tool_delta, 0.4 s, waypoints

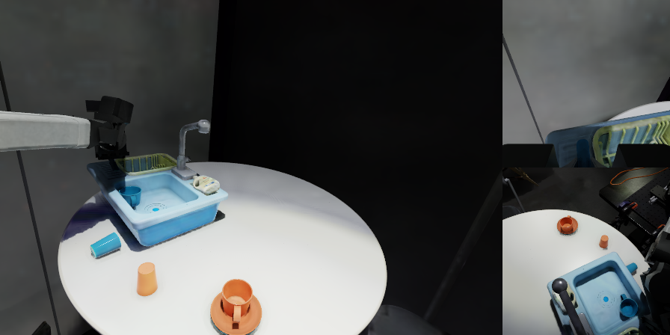R -389 289 695, -51 33 80, 84 0 54, 13. Camera 431, 5 36 93, 99 -13 0

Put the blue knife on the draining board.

R491497510498499500487
